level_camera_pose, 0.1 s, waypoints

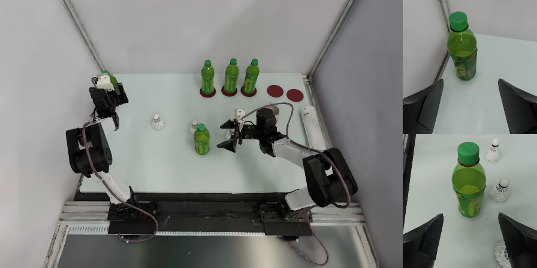R 62 788 456, -96 20 18, 18 -1 98, 86. L -430 777 685, -22 20 96, 97 1 22, 85. Camera 939, -2 86 51, 100 2 0
R515697364404520518518499598086 L392694421478520596597501522085

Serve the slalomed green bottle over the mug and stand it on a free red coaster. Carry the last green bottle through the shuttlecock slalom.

R515698364404521517518500598086 L389696424477520595597500523085
